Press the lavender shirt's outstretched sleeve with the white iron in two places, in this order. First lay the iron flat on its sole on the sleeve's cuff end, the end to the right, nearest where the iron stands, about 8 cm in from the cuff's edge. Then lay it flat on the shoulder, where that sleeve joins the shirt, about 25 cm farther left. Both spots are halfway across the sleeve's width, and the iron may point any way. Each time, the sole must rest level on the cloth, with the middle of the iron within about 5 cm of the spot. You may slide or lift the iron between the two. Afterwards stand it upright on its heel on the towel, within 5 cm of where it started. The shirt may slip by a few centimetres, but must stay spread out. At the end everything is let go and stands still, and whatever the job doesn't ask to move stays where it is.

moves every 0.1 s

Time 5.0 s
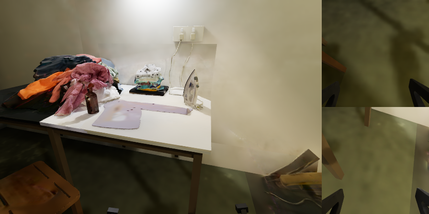C522 R587692368509561579599485501089e578662217 L446695365496563577599512495089e451662214 E500522

R507496493503501500500 L500500494 B500500498 E499500
R516491488506501500500 L501501488
R525490480507502500500 L501500481
R528491475507502500500 L500504476
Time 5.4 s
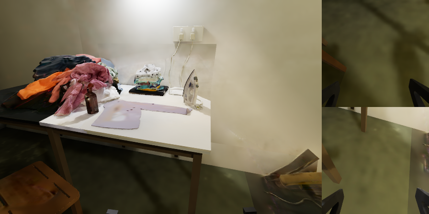C522 R592689365510556582599486498089e579661212 L446694362496562578599512495089e451662211 E500522

R526490476508502500500 L500504476
R525490477508502500500 L501503477
R525489477509502500500 L501502477
R525489478508502500500 L501502478
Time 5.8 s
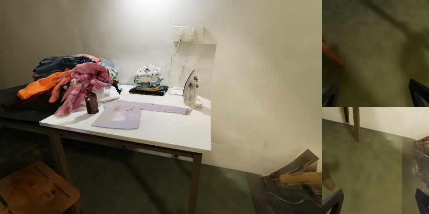C522 R604684355513544589599488492089e581660199 L446695353496563578599512495089e451661202 E500522

R525490476508502500500 L500502477
R524488476508502500500 L500502476
R524489477508502500500 L500502477
R524490477508502500500 L501503477
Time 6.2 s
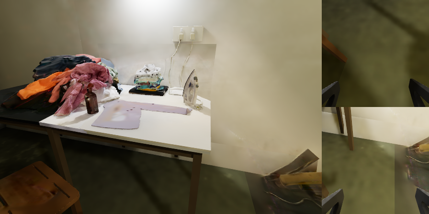C522 R614679346516533593599490487089e582658189 L446695345496563578599512495089e451660194 E500522

R524489477509502500500 L501501477
R524489477508502500500 L501501478
R523490477508502500500 L501502478
R524489477508502500500 L501502477
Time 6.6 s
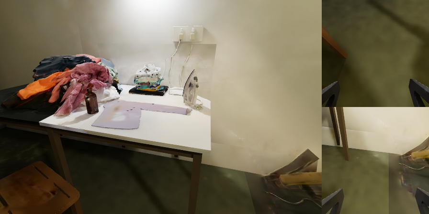C522 R624674337518522596598492483089e582655181 L446695337496563578599512495089e451658186 E500522

R523489478508502500500 L500501478
R523489477508502500500 L500501477
R523488477508502501500 L501502477
R523489477508502500500 L501502477
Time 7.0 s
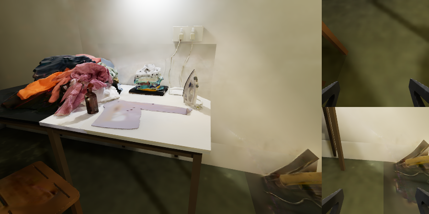C522 R634669328521510597598496479089e581653175 L446695329496563578599512495089e451655179 E500522

R522490479508502500500 L501502478
R519492482507501500500 L500501481
R516494484505501500500 L501500484
R513496487504501500500 L501500487
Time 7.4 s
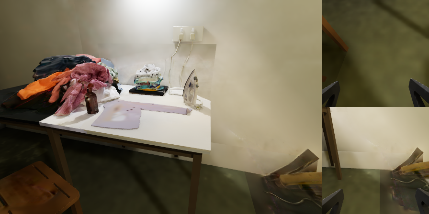C522 R641665322523501597597498477089e581652171 L446695323496563577599513495089e450653173 E500522

R510496490503501500500 L501501489
R509497492503501500500 L500501491
R508497493 L500500492
R506498494502500500500 L501500493
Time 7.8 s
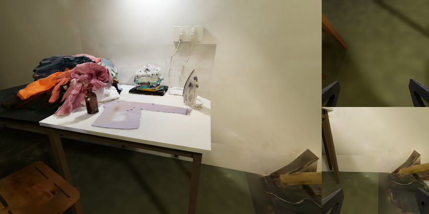C522 R644663319524498597597500476089e581651170 L446695320496563577599513495089e450652170 E500522

R505498495 L501500494
R506498495502501499500 L501500494
R506497494 L501500494
R505498495502500500500 L501500495
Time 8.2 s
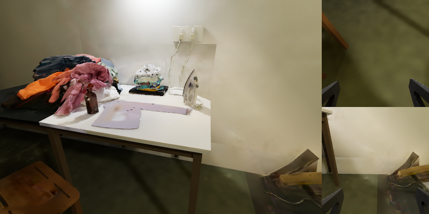C522 R646662317525496597597501475089e581651169 L446695319496563577599513495089e450651168 E500522

R503499497 L501501496
R502500499 L501500497
L501500498
hold
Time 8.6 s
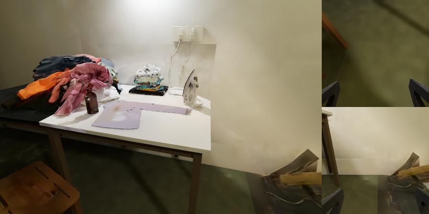C522 R647662316525495597597501475089e581651169 L446695318496563577599513495089e450651168 E500522

hold
hold
hold
R500492500e500493500 L501492500e500493500
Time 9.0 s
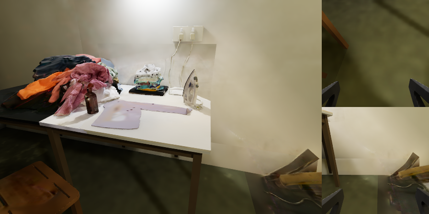C522 R647662316525495597597501475089e581650169 L446695318496563577599513495089e451650168 E500522

R500486500e500486500 L501485500e500486500
R500480500e500480500 L500480500e500480500
R500477500e500478500 L500478500e500478500
R500477500e500478500 L500478500e500478500
